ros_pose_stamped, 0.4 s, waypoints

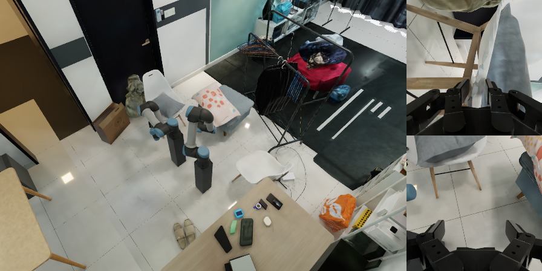R 291 222 642, 14 61 -78, 96 -26 -4, 85. L 61 721 427, 70 69 -21, 14 15 98, 24. Camera -817 -1176 2728, 39 45 -80, 75 -66 0
right_pose: {position: {x: 0.2906, y: 0.2222, z: 0.6416}, orientation: {x: -0.753, y: -0.569, z: -0.252, w: 0.214}}
right_gripper: {position: 0.0849}
left_pose: {position: {x: 0.0611, y: 0.7206, z: 0.4273}, orientation: {x: 0.299, y: 0.717, z: 0.580, w: 0.245}}
left_gripper: {position: 0.0243}

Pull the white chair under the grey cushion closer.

right_pose: {position: {x: 0.2900, y: 0.2289, z: 0.6383}, orientation: {x: -0.743, y: -0.579, z: -0.257, w: 0.216}}
left_pose: {position: {x: 0.0526, y: 0.7293, z: 0.4293}, orientation: {x: 0.297, y: 0.717, z: 0.582, w: 0.243}}
left_gripper: {position: 0.0000}
